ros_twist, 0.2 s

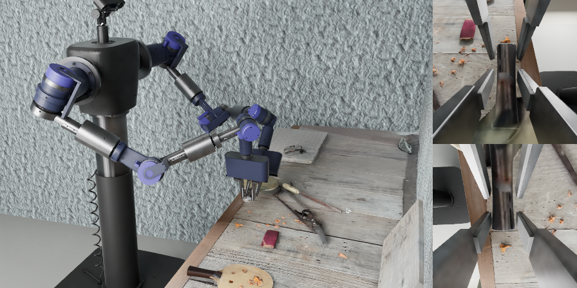R 569 -86 74, 2 18 -98, 100 -6 1, 35. L 571 -42 71, -3 -70 -71, -100 5 0, 33. Camera 1009 -1686 881, -31 89 -34, 94 33 0

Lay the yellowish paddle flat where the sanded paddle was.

right_twist: {linear: {x: 0.003, y: -0.005, z: -0.002}, angular: {x: -0.02, y: -0.01, z: 0.00}}
right_gripper: {position: 0.000}
left_twist: {linear: {x: 0.000, y: 0.000, z: 0.000}, angular: {x: 0.00, y: 0.00, z: 0.00}}
left_gripper: {position: 0.000}
